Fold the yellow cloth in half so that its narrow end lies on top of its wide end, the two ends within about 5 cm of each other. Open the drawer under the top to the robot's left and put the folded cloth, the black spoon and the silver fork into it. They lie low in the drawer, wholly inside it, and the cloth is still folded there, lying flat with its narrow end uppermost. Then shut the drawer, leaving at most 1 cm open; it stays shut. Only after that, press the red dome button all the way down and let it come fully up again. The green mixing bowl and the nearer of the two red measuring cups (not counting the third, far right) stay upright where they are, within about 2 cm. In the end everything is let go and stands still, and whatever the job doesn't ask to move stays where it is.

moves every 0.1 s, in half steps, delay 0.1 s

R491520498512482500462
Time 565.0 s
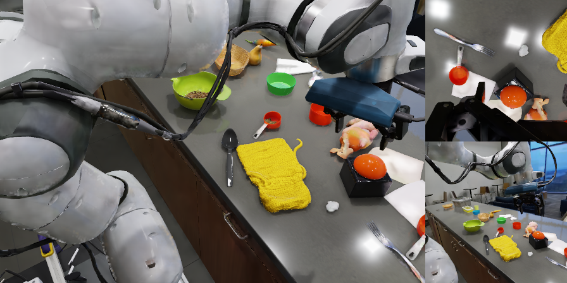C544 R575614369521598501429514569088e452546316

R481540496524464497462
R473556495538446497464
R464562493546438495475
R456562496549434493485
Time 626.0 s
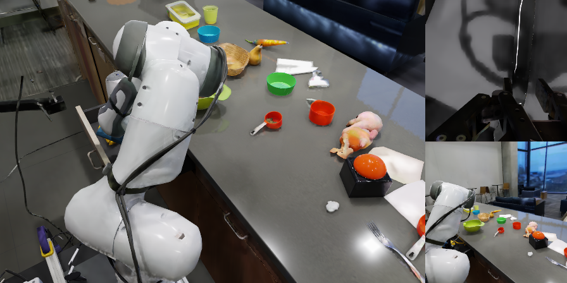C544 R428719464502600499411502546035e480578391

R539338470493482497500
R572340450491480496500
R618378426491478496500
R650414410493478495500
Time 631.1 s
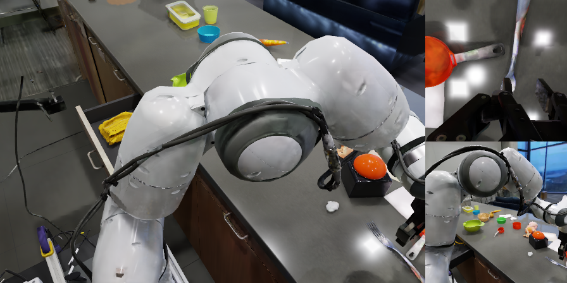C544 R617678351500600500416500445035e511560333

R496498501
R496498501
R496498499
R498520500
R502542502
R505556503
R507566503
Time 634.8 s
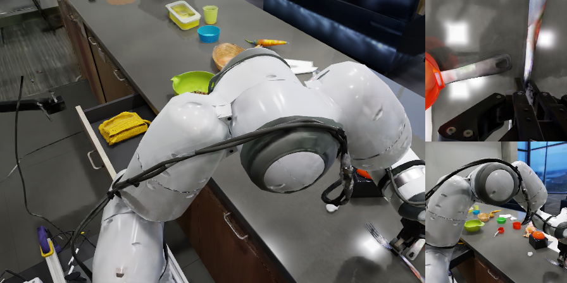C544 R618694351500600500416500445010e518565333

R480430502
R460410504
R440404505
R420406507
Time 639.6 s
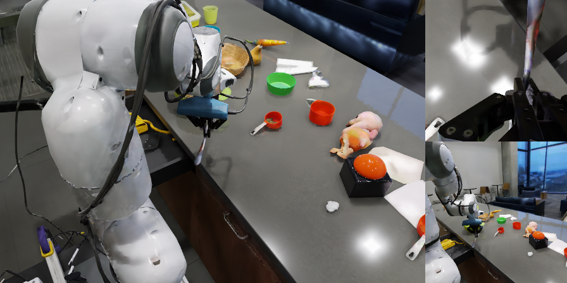C544 R492676443501600500402501520010e467547346

R337514572498522500490
R333516554498520500490
R331518543500520500490
R334522536500518500490
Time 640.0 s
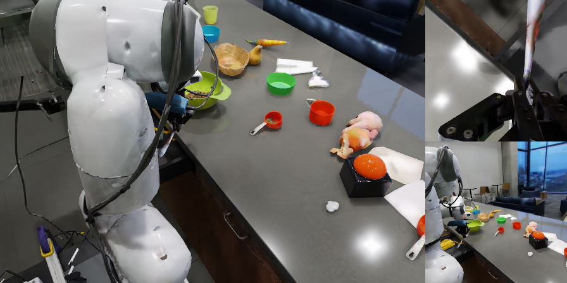C544 R467678452500600499405500530010e470549352

R337528531500518498490
R377552530500514498490
R414576529498512500490
R462602526498508500490
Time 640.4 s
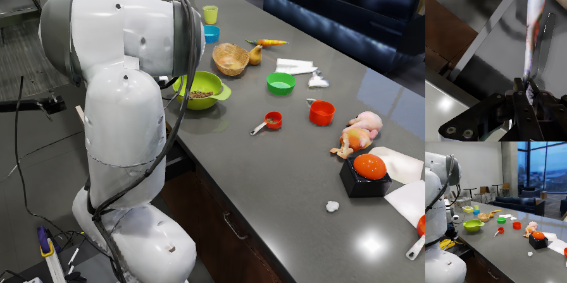C544 R443683454501600500407501536010e470552359

R495620525498506500490
R509636525
R508646523
R506638521
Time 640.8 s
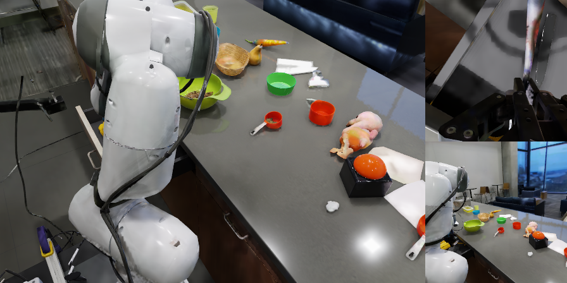C544 R440699454499600500408499538010e476559371

R502626522
R502600522
R504578522499502494490
R506560521501502494490
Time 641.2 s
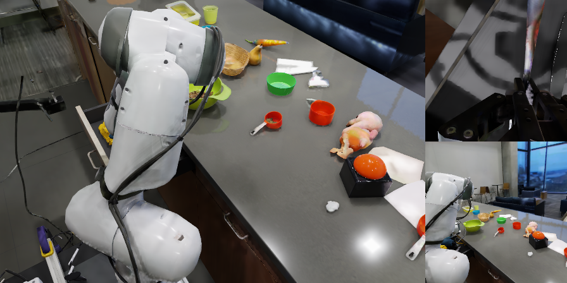C544 R440716455497600499408498539010e479568382

R510552520500502492490
R512538518502502491490
R511526516502500491490
R511516514502500491490
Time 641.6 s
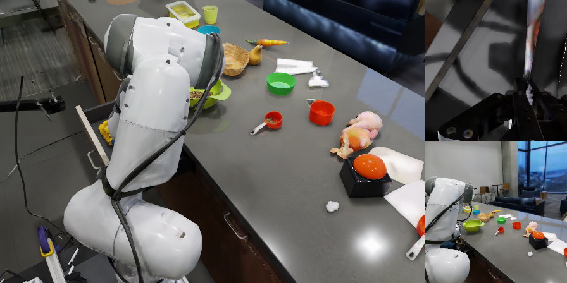C544 R440723455497600498408498539010e479573387

R511508514500500492490
R513506514500502492516
R512506512500502492516
R512508508500500492516
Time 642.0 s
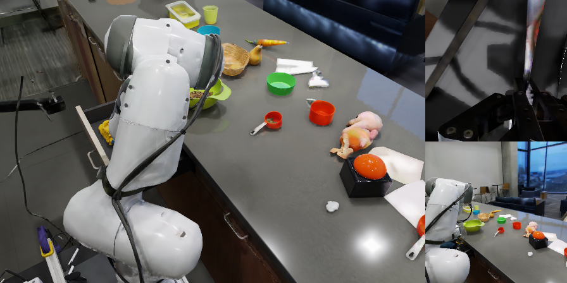C544 R440724457498600499408498539014e478574388

R507506503499500494508
R506504499
R504502497
R504500499
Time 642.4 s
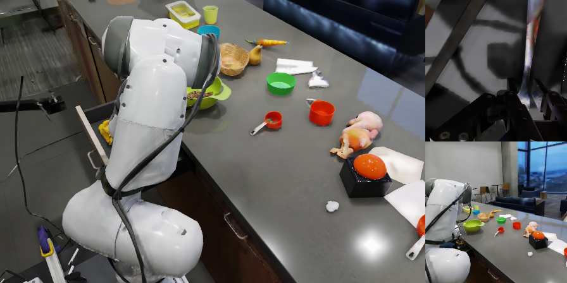C544 R441724457500600499408500539026e477574388

hold
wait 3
R500470498
R500442498
R493394495
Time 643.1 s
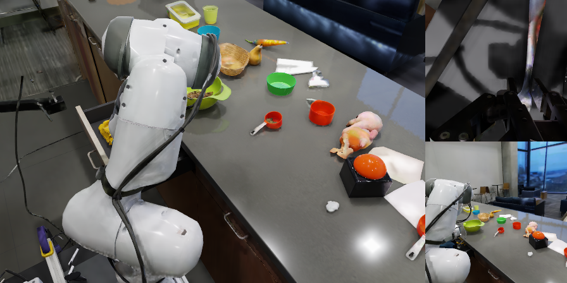C544 R441724458501600499408501540026e477573388

R488354490
R452350464501504496500
R421366436500508488500
R385402408499512482474
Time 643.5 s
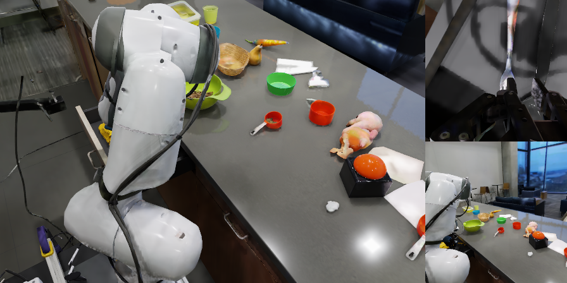C544 R436708460501600500409501542026e475566381

R362428396500518480474
R353446394500522480476
R356456397502524479487
R374478394501528475500
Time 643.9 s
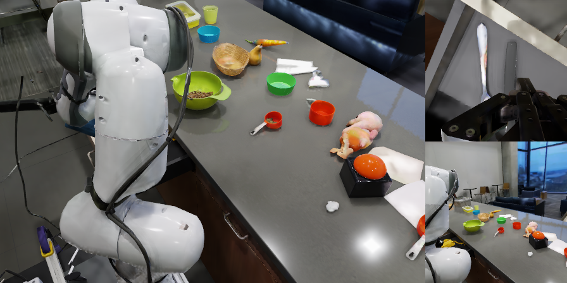C544 R414697448511599499413510549002e463559373

R388498395503530473500
R435536405507538474500
R474570415510546478500
R522598435509546484500
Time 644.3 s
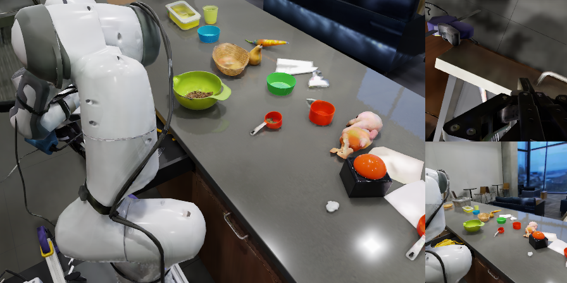C544 R397697431525597499425520563000e452559371

R553614445508542486500
R559604458504532491500
R550586466506524497500
R526552477502514502500
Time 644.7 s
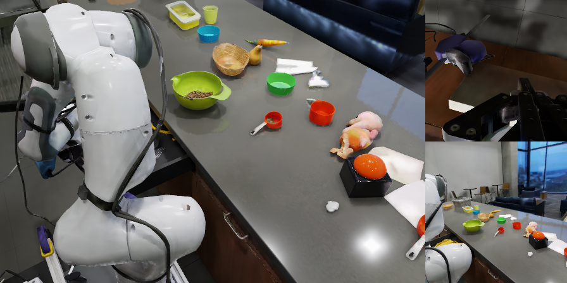C544 R404712424533594498441523578000e448563376

R509526482503506504500
R498508488
R494500489
R494500489
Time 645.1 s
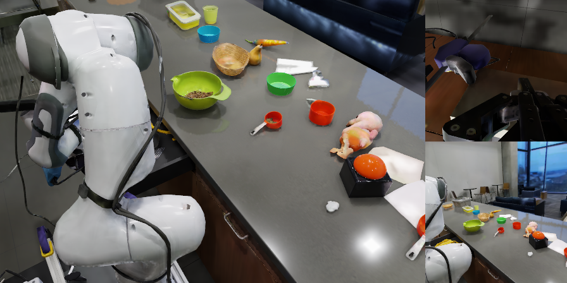C544 R407717423534594497445523581000e448566379

R496500489
R500500490
R502498491
R505496495
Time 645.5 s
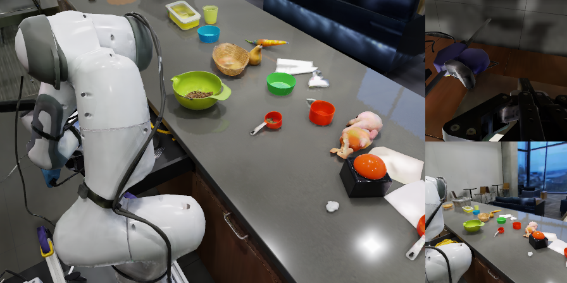C544 R406717422533594497445522580000e447565379

R504494499
R502494500
R500496500
hold
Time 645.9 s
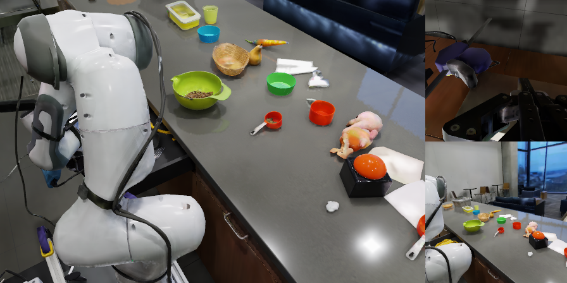C544 R406717422532595498444521580000e448565378

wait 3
R512502508
R525502516
R535502524
R542500527
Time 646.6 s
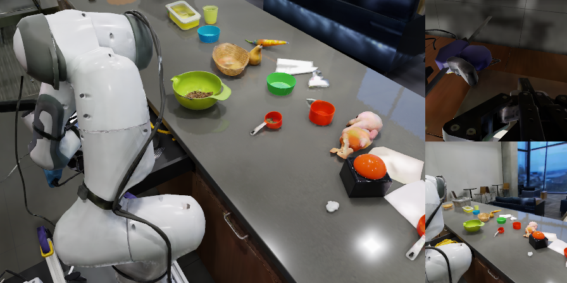C544 R408717422533594498445521581000e448564378

R547500532500498498500
R551498533
R563498541505496493500
R579498550508496486500
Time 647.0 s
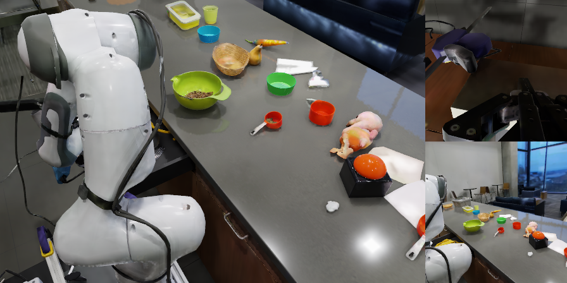C544 R413717426534594498447521582000e449564378

R602498564514496477500
R620498575519500470500
R634496582523502461500
R641496587524504457500
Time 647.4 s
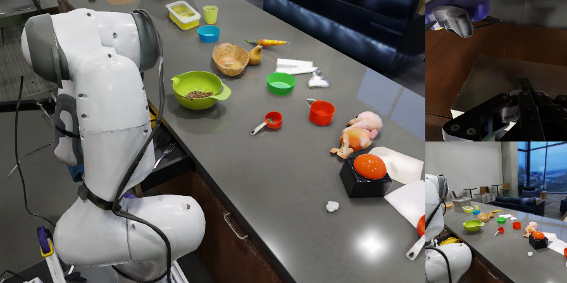C544 R426717433541591505448520583000e450565379

R642498593526506454500
R638502596528506454500
R632506595526506454500
R626510592526506456500
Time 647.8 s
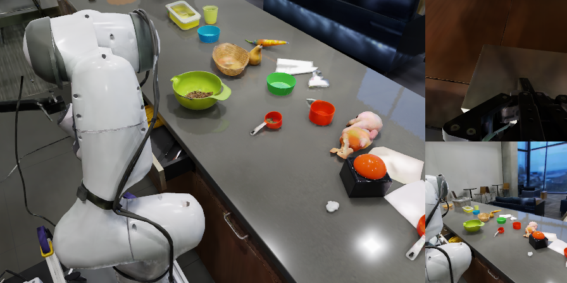C544 R446716444558580515453518587000e450566380

R608512583520506466500
R590512574514504475500
R573512563507502484500
R562512555504500489500
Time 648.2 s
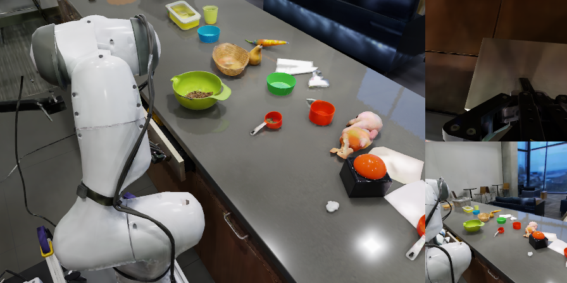C544 R462715454570569520458516589000e449571385

R549512546500500492500
R542514539
R535516534
R530516531
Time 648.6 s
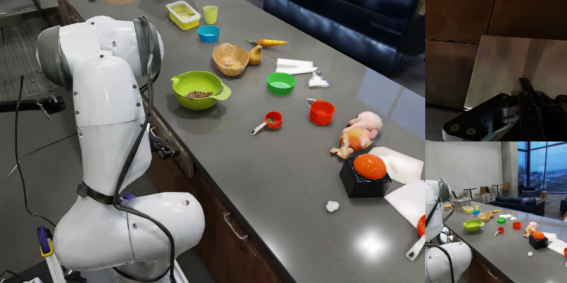C544 R468715459572567521460515590000e450572386

R523516526
R519516523
R514516520496496499500
R512518518496496499500
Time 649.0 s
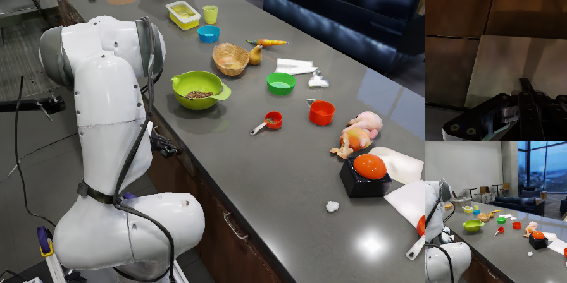C544 R470715460572566521460515591000e451573387

R509516515
R506514511
R501510506
R496504501
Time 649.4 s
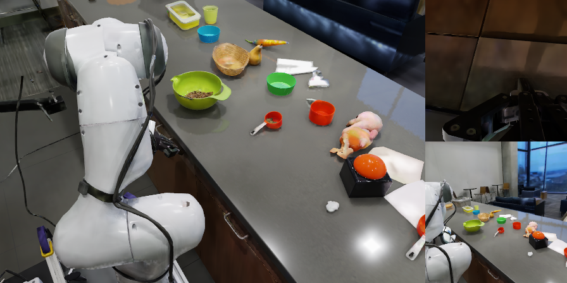C544 R472717462572566521459516590000e451574388

R493500497
R493496495
R495496495
R497496494
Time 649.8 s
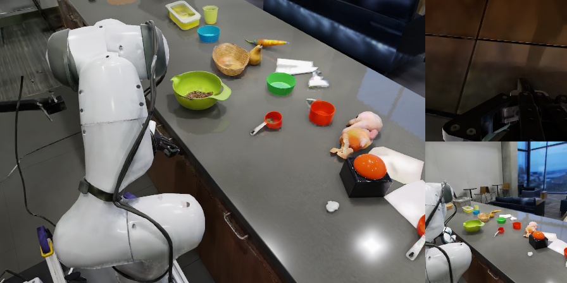C544 R472718463572566521459517590000e452575389

R499496494
R501494496
R501494496
R501494496
R501494496
R478484480
R452474462
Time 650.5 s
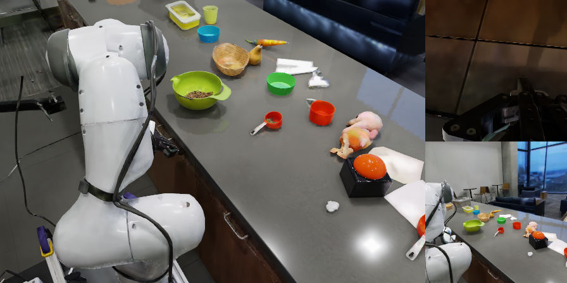C544 R471718463572566521458517589000e451575389

R437442437500506508500
R431414415497510517500
R466378409496518533500
R503354408495522546500
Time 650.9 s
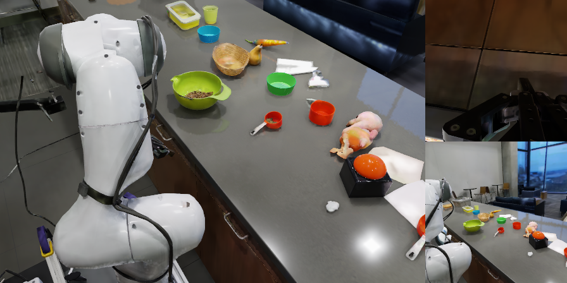C544 R462712457569570519460515590000e452569383

R537354416493528560500
R560364421493530571500
R585380425496524562500
R600394426497518549500
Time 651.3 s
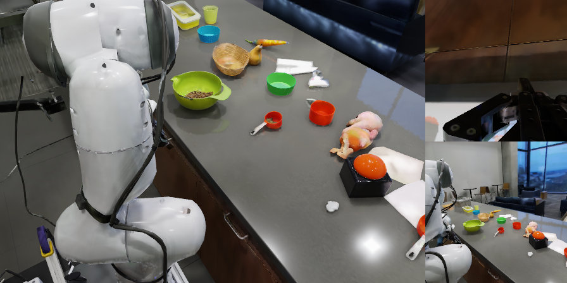C544 R466693447548587506471510595000e460553363

R618412426500512535500
R631424430503506526500
R644438436504504522500
R654448442503502518500
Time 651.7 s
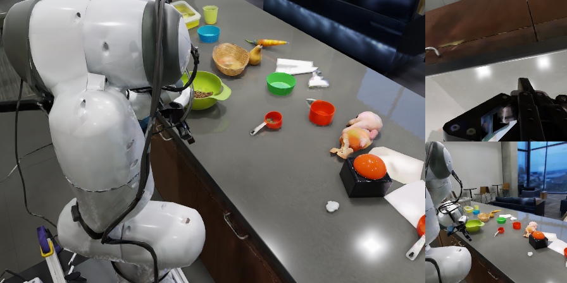C544 R489678436532595500476508597000e466546341

R659458449503502518500
R660464455505502517500
R660468461505504517500
R662470465505504515500
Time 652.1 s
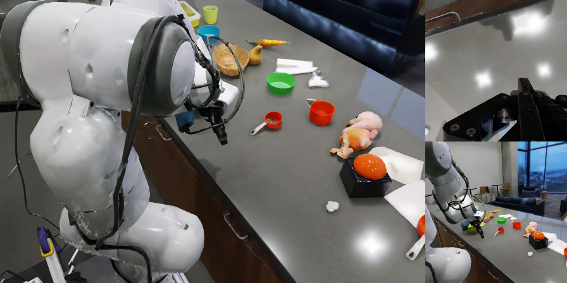C544 R512672428526597500477507597000e469545333

R665468470503504516500
R670466476503504516500
R677468478503504514500
R681472478499504515500
